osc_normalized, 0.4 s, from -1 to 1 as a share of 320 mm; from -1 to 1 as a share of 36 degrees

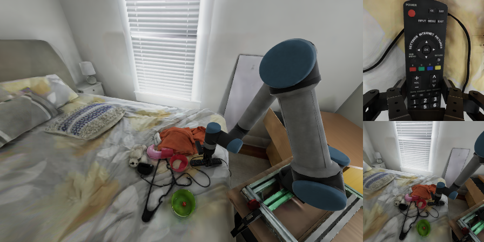R 343 278 12, 0 0 -100, 97 -26 0, 45. Camera -61 661 696, 75 -35 -57, -41 -91 3

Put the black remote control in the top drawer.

[-0.019, -0.064, 0.216, 0.000, 0.000, 0.000, 0.88]
